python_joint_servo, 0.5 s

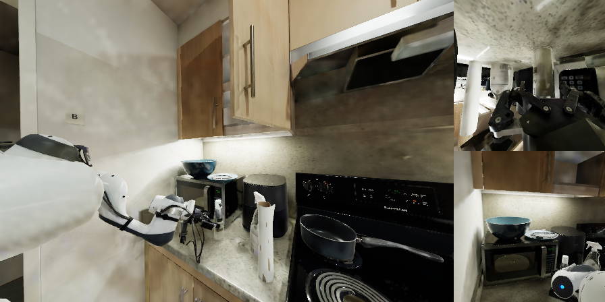R joints -98 -81 117 -126 -10 179 112, 627 20 96, 62 -65 -45, 73 69 1, 88. Camera 10 -298 483, 92 38 0, 38 -92 -2
arm.servo_j([-1.710, -1.417, 2.045, -2.207, -0.172, 3.117, 1.961])
arm.gripper.move(0.088)

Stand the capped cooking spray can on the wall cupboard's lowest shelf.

arm.servo_j([-1.747, -1.458, 2.047, -2.168, -0.175, 3.138, 1.960])
arm.gripper.move(0.048)
